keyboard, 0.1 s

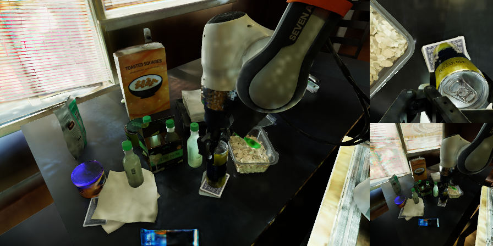R 70 429 427, 1 100 0, -67 0 -74, 58. Camera 560, -2 60 80, 100 4 0

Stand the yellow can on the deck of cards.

> z29
